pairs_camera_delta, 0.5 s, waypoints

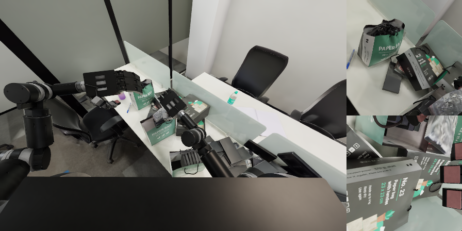R -34 -42 810, -78 20 59, 20 -82 54, 59, tips -31 90 161, -14 160 185, -29 173 153, -27 191 125. L -281 -101 659, 58 70 43, -52 72 -47, 102, tips -30 -94 162, 21 -202 202, 16 -227 177, 15 -245 146. Base. Camera 947, 0 -59 -81

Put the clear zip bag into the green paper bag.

R: position x=-23 y=-2 z=-6 rotation rx=+1.4 ry=+0.5 rz=-0.9 grip=-1 thumb thumb_x=+0 thumb_y=+0 thumb_z=+0 index index_x=+0 index_y=+1 index_z=+1 middle middle_x=+0 middle_y=+0 middle_z=+0 ring ring_x=+0 ring_y=+0 ring_z=+0 | L: position x=+0 y=+0 z=+0 grip=-1 thumb thumb_x=+0 thumb_y=+0 thumb_z=+0 index index_x=+0 index_y=+0 index_z=+0 middle middle_x=+0 middle_y=+0 middle_z=+0 ring ring_x=+0 ring_y=+0 ring_z=+0 | base forward=+0 left=+0 turn_left=+0.0
